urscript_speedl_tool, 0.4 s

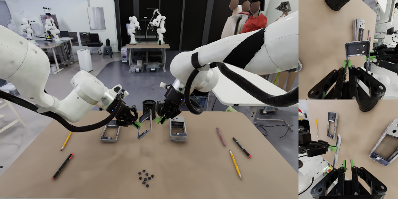R 53 446 647, -49 87 -9, 81 49 31, 17. L -56 475 654, 70 72 1, 72 -70 1, 5. Camera 585, 0 46 89, 100 0 0

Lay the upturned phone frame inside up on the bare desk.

speedl(in_tool([-0.213, -0.078, 0.120, -0.67, -0.16, -0.16]), a=5) # right
rq_move(206) # right
speedl(in_tool([-0.025, -0.044, 0.043, 0.93, 0.03, -0.03]), a=5) # left
rq_move(255) # left
